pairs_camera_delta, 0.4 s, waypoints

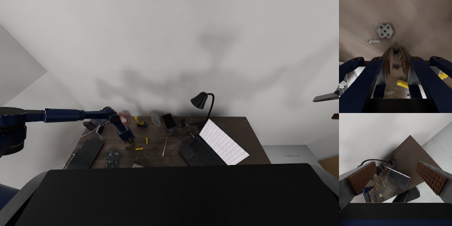R 522 -17 366, -9 10 99, 74 68 0, 75. L -320 237 906, 4 63 78, 83 -46 32, 15. Base. Camera 861, -4 -62 -78

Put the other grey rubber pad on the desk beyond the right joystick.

R: position x=+0 y=+0 z=+0 | L: position x=-1 y=-11 z=-16 rotation rx=-0.1 ry=+0.0 rz=+0.0 grip=-1 | base forward=+0 left=+0 turn_left=+0.0
